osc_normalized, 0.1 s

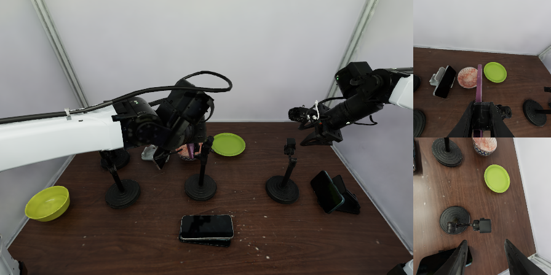R 378 -289 210, 34 45 -83, 94 -13 31, 53. L 354 46 257, 84 -14 -53, -7 -99 15, 22. Camera -88 6 583, 77 0 -63, 0 -100 0

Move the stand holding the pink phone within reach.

[0.000, 0.000, 0.000, 0.000, 0.000, 0.000, -0.15, -0.011, -0.080, 0.041, -0.006, 0.000, -0.099, 1.00]
